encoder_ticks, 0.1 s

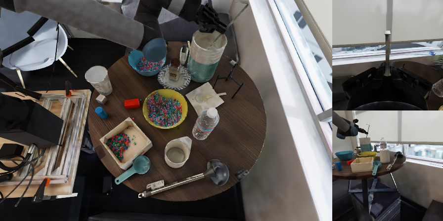R joints -171 -45 80 -189 -112 10, 853 180 245, 88 -23 -41, -26 -97 0, 12. Camera 628 -313 607, 3 45 -89, 100 -6 0
105,1538,2960,-104,775,2166,12

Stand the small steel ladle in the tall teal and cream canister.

104,1559,2969,-132,775,2165,0
